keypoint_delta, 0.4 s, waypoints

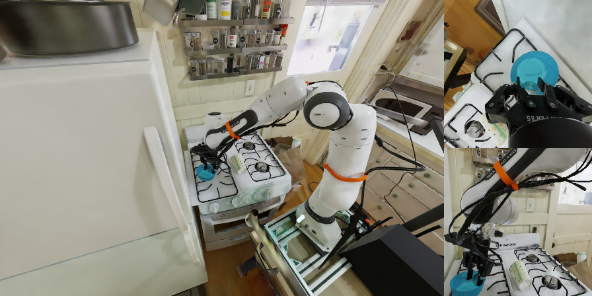R -66 713 600, -10 97 -21, -86 2 51, 51. Camera 799, 1 67 74, 100 -1 0

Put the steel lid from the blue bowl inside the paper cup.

R493507504501501499492499501
